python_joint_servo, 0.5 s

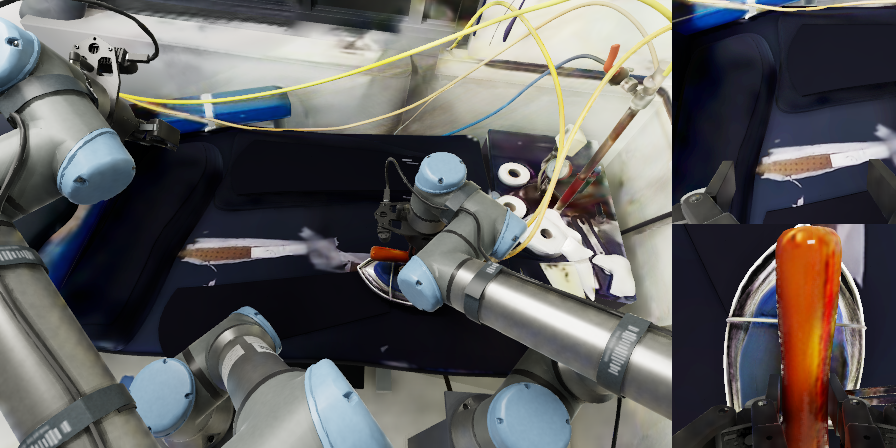R joints -43 -77 -131 -62 90 -40, 332 -143 133, 0 -1 -100, 100 -6 0, 33. L joints -45 -54 -110 -84 71 41, 374 368 424, 48 1 -87, -1 -100 -1, 87. Camera -98 10 922, 55 3 -84, 6 -100 1
right.servo_j([-0.746, -1.341, -2.294, -1.086, 1.571, -0.692])
right.gripper.move(0.033)
left.servo_j([-0.788, -0.936, -1.928, -1.468, 1.231, 0.721])
left.gripper.move(0.087)

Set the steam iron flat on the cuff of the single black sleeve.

right.servo_j([-0.493, -1.453, -2.205, -1.061, 1.578, -0.676])
right.gripper.move(0.000)
